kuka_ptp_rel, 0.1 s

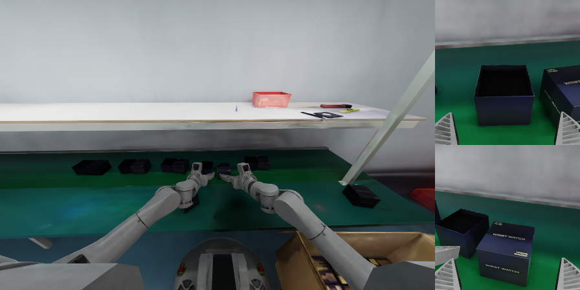R joints -74 -30 -24 -123 35 -40 -20, 453 -57 108, 84 32 -44, 35 -94 -1, 119. L joints 65 34 32 -115 -50 33 39, 487 111 75, 86 -12 -49, -14 -99 1, 119. Base. Camera -117 24 636, 87 0 -50, 0 -100 0

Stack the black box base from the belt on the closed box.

R: GRIP(119.7)
L: PTP_REL {A1 0.00, A2 -0.46, A3 0.31, A4 0.58, A5 0.33, A6 -0.37, A7 0.14}
L: GRIP(120.0)
